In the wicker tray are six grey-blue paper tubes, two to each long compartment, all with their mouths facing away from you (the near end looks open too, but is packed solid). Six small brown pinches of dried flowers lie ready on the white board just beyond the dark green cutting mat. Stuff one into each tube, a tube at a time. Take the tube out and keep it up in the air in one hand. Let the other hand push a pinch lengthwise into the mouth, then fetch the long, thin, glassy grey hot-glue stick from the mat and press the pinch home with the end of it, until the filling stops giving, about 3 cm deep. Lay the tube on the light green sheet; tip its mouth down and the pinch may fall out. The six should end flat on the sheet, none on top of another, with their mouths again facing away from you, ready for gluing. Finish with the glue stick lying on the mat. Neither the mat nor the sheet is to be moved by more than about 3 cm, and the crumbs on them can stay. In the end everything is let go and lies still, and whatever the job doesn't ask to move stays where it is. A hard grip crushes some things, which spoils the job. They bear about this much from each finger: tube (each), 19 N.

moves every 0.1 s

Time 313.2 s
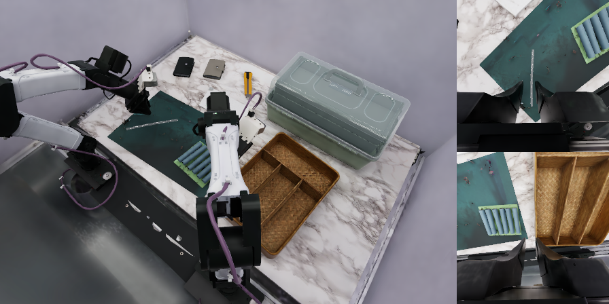C558 R500675345526593526571500429021 L427686411565574517526499403026

R526495461495497502500 L492469496499503498500
R520494466496496502500 L493471495499503498500
R515497470496495503500 L494476494499504498500
R514500471495495503500 L494477495499503498500
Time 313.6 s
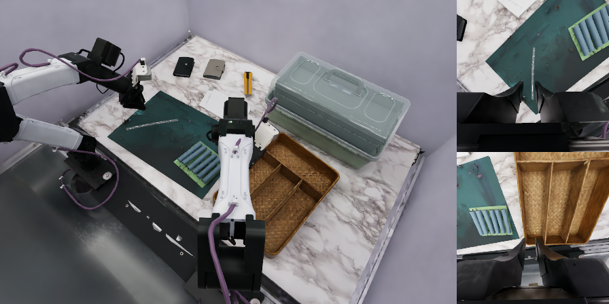C558 R508673339526593526570500429021 L424680411565574517526499403026

R513500472495496503500 L496477496500503497500
R508499475496496503500 L498478496500503497500
R505500477496496503500 L499480496500503497500
R504501478496496503500 L499481497500503497500
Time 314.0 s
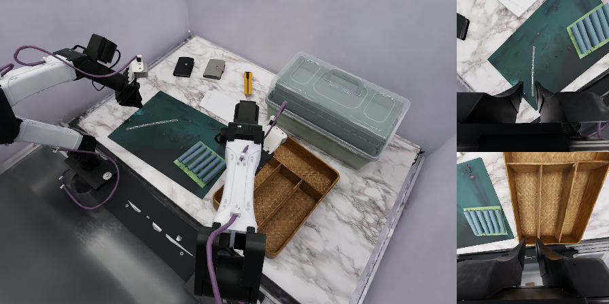C558 R512672336526593525571499429021 L422677411565574516525499403026

R503502479496497504500 L499482497500503497500
R503502479496497504500 L500481497500503497500
R503502480497497504500 L500481497501503497500
R501502481497497503500 L501482498501503496500
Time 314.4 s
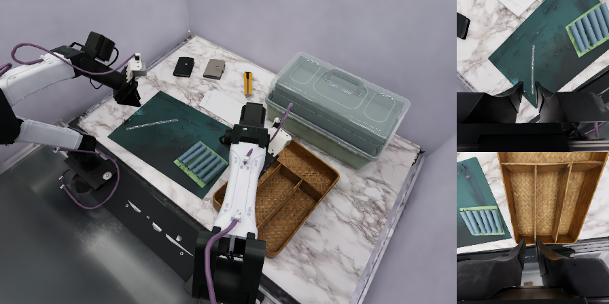C558 R515671333526593525571499430021 L421676411565575515525498403026

R498502484497497503500 L502484498501502496500
R496502486497497503500 L503486498501502496500
R495503487497497504500 L504486498501502497500
R495503487497498504500 L504486498501502497500
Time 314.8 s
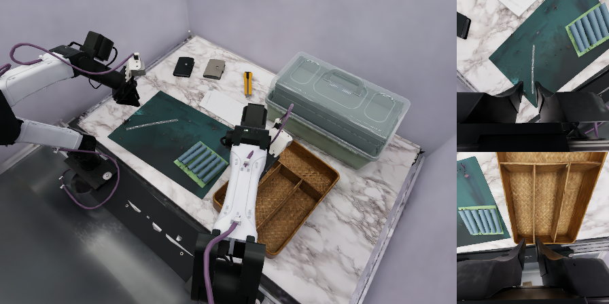C558 R515671333526593525572499430021 L421675411565575515525498403026

R495503487497498504500 L504486498501502497500
R496503488497498503500 L504487499501502497500
R497502492498499502500 L503492498500502497500
R499501496 L501498498
